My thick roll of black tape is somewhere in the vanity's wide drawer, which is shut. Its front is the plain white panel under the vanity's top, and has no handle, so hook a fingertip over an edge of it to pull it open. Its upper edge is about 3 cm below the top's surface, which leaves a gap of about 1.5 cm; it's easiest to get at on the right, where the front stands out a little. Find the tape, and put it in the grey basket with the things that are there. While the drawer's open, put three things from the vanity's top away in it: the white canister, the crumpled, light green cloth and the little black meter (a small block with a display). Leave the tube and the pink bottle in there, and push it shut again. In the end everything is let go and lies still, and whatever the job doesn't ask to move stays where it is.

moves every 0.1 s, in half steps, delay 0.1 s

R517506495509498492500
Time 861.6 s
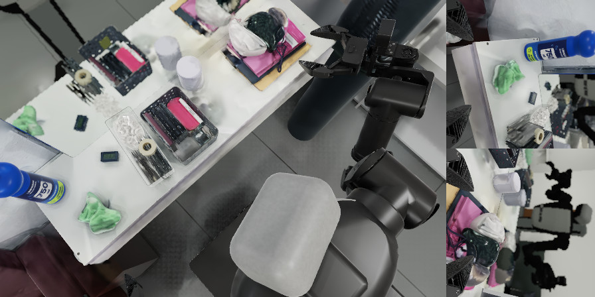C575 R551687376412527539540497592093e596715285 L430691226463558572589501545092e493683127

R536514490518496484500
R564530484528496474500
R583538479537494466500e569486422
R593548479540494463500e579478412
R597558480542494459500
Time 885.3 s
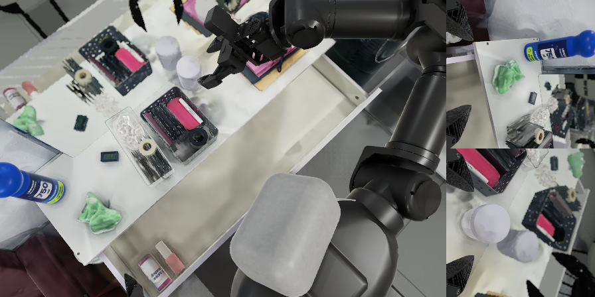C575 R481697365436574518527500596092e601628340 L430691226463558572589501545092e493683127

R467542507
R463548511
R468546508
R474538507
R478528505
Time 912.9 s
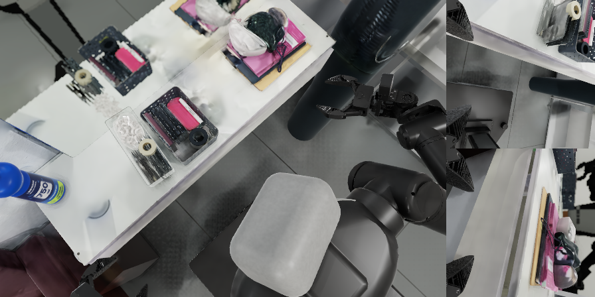C575 R576735363414537536539501592092e644681259 L445703230539577550580499440092e463656125

hold
hold
hold
hold
hold
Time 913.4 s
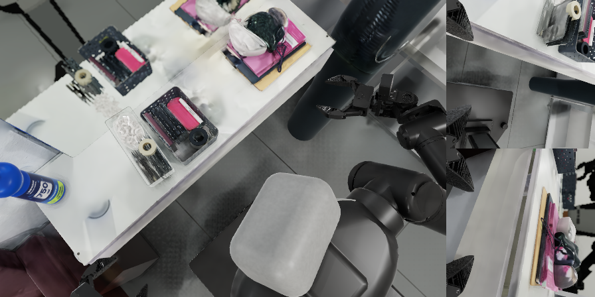C575 R576735363414537536539501592092e644681259 L445703230539577550580499440092e463656125

hold
hold
hold
hold
hold
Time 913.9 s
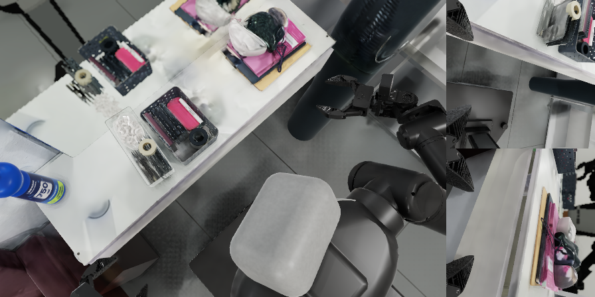C575 R576735363414537536539501592092e644681259 L445703230539577550580499440092e463656125

done
